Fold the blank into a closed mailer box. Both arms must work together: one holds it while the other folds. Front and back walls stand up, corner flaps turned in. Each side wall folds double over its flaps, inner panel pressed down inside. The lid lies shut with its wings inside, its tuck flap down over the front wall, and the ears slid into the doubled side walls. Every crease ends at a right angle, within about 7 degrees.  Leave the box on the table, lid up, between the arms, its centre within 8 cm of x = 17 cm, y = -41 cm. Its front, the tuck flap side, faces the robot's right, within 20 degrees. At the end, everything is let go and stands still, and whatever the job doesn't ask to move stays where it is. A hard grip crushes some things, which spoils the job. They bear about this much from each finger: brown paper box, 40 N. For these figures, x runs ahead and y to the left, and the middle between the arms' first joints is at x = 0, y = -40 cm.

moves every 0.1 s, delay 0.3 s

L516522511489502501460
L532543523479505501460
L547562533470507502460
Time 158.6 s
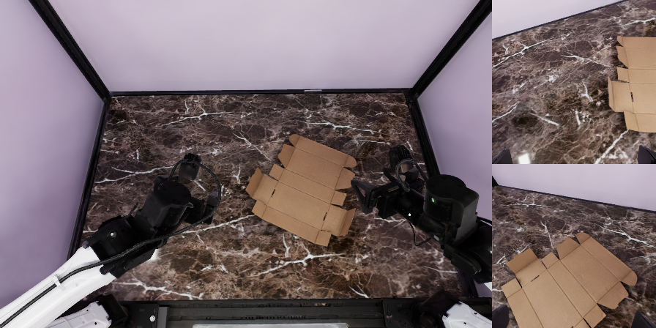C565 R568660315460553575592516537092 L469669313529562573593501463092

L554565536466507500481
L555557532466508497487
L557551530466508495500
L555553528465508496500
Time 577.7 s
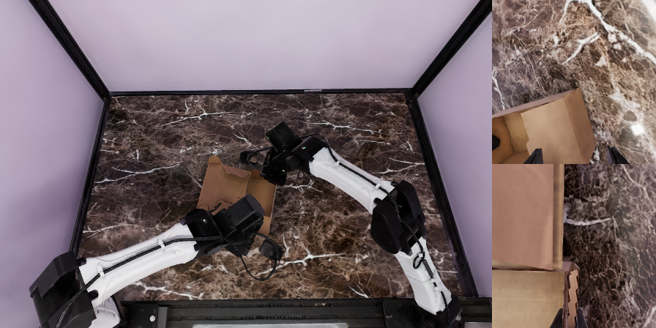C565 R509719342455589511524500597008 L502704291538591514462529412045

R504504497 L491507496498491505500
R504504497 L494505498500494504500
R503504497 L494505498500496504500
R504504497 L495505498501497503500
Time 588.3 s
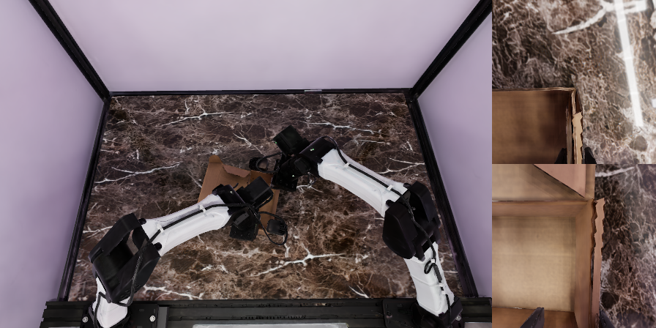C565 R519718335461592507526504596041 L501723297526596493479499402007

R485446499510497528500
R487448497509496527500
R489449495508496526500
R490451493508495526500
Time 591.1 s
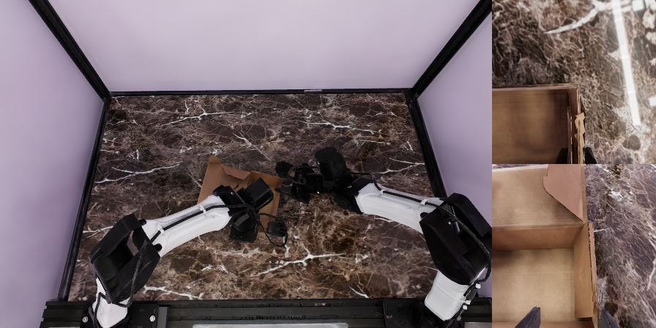C565 R521711331421557524529500596045 L501723296525597492479497402008

R492492493500495504500 L502500504
R492492493500495504500 L502500504
R492492493499495504500 L502500504
R492493493500495504500 L502500504
R492493493500495504500 L502500504
R492493493500495504500 L502500504
R492493493500495504500 L502500504
R492493493499495504500 L502500504
R492493494500495504500 L502500504
R492493494500495504500 L502500505
R492493494500495504500 L502500504
R492493494500495504500 L502500504
R492493494500495504500 L502500505
R493494495500495504500 L502500504
R493493497500495504500 L502500504
R493493498500495504500 L502500505
R494493499500495504500 L502500505
R494494500500495503505 L502500505
R494494500500496503505 L502500505
R494494501500496503508 L502500505
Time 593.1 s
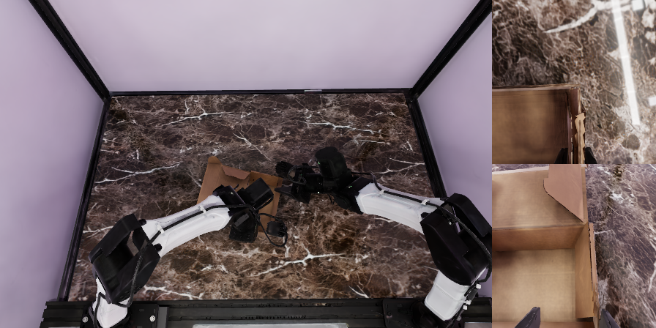C565 R521710331420556523528501596045 L501723296525597492479497402008

R494494504501497503505 L502500505
R495494505501497503508 L502500505
R495494507502498502505 L502500505
R496495508502498502508 L502500505
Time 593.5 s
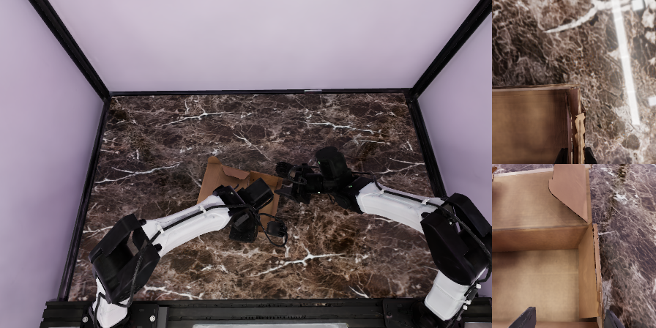C565 R520710330419555520526503596055 L501723296525597492479497402008

R496495510503499502505 L502500505
R496486510503499502500 L502500505
R497478512504500502500 L502500505
R497478512504500502500 L502500505
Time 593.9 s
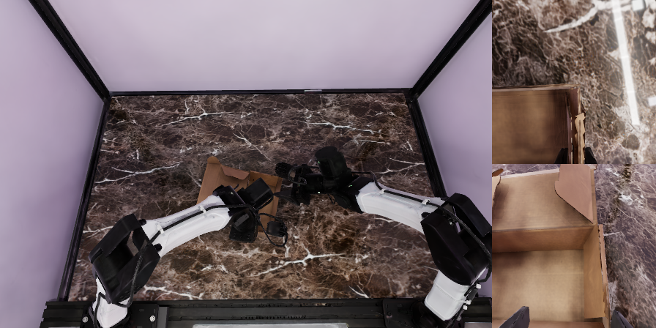C565 R520710329419555518524505597065 L501723296525597492479497402008

R497479511505500502500 L503500504
R501486518507504500500 L503499502
R509498530508509497500 L505499499501504499500
R513505536508512495500 L505499498501504499500
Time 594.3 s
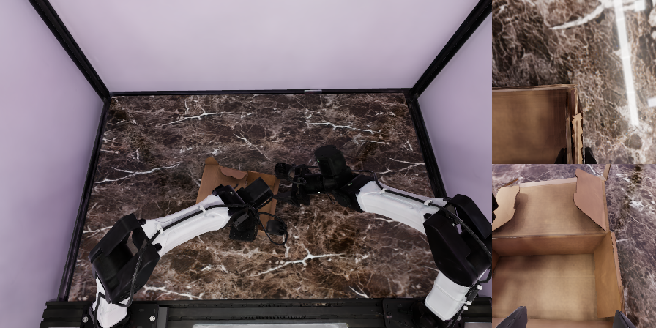C565 R517705324415552509516509598065 L500723297524597493483497401008

R513506537508513494500 L505500498500504499500
R512507535508513494500 L505499499500504499500
R512510531506512493500 L504499499500504499500
R511514525505511493500 L504499498500503499500
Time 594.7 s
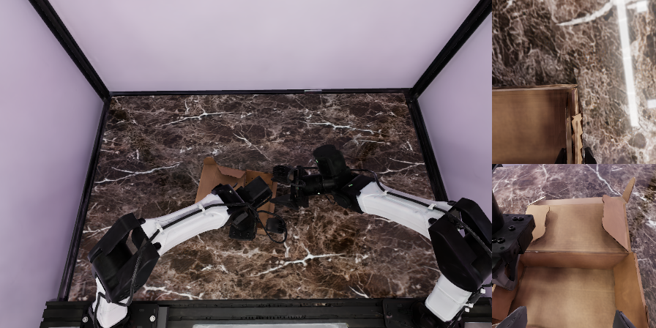C565 R515702323413549506512509599065 L500723298524597493484497401008

R507514518504509494500 L504499498
R505514512502507494500 L504500499
R503511509502505496500 L503500499
R502505506502504497500 L502499499
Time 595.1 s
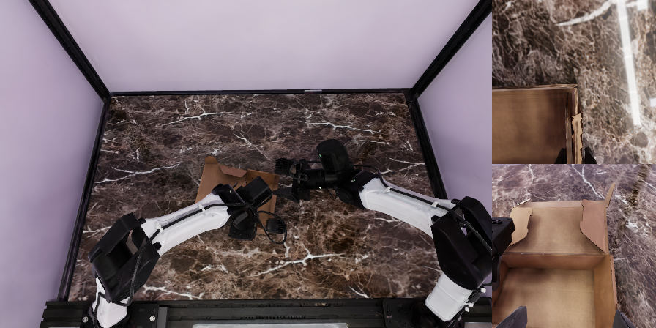C565 R517701328415550514518504598065 L500723298524597494481498402008

R501501504 L502500499
R500499502 L502500498
R500498501 L502500499
R499498499 L501500499
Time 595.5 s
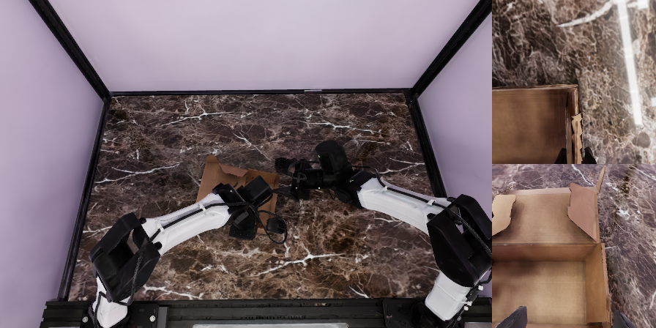C565 R519705331418554518523502597065 L500723298524597494481499402008

R499498498 L501500498
R499498498 L501500498
R500498499 L501500499
hold
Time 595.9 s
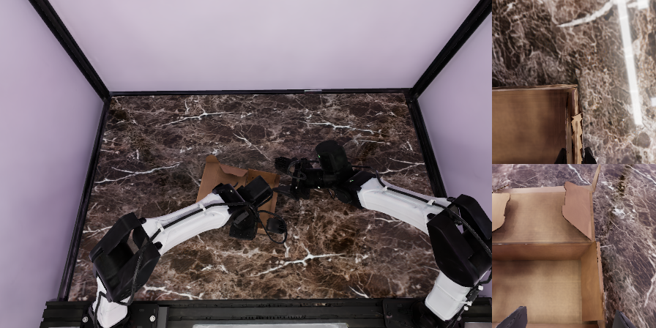C565 R519704331418554519524501597065 L500723298524597494481499402008

hold
R500499498
R500499498
R497498501499499498485
R495497504498499495485
R493497508497499493490
R492500509497499490500
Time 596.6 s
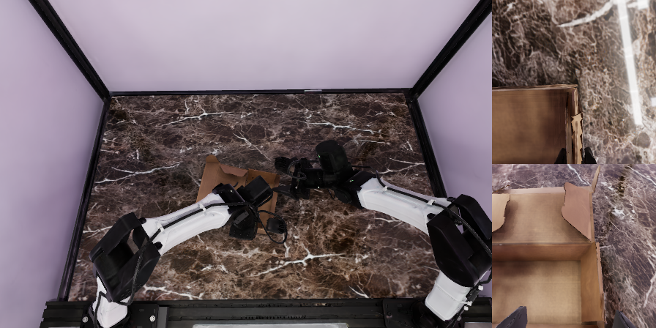C565 R519704331418554520524501597061 L500723298524597494481499402008

R494510506495499487500
R495517503493499485500
R496518501493499485500
R497517501493499485500
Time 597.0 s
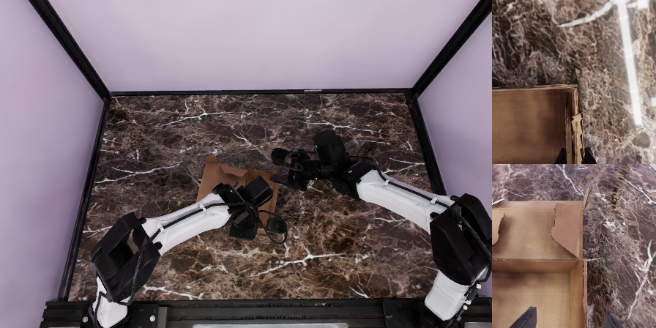C565 R516698336419555520523499597051 L500723298524597494481499402008

R497516501493499484500
R497515502494499484500
R497517500494499484500
R499521496493499483500
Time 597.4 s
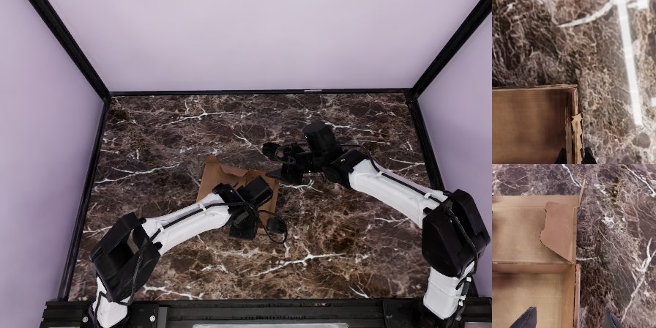C565 R513698340424563518522499598051 L500723298524597494481499402008

R500524494493499483500
R500524494493500482500
R500523494493500482500
R500522494493500482500
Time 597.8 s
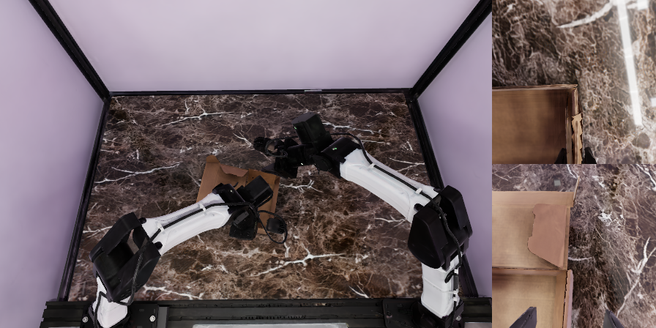C565 R510698342431571516521499598051 L501723298524597494481499402008

R501521494493500483500
R503522493493500482500
R505526491493500483500
R506529490494500484500
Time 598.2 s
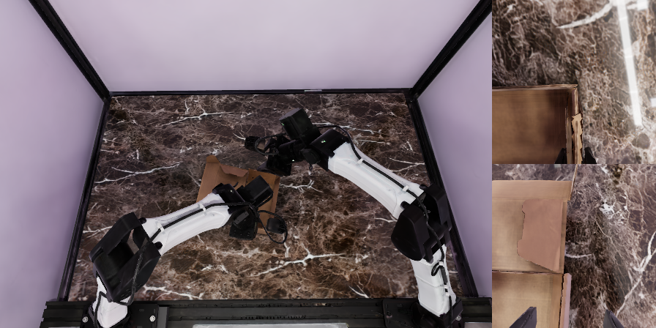C565 R507700344439578514521499598051 L501723298524597494481498402008

R508534488494500487500
R507536489495500489500
R506536491496500491500
R505538492496500492500
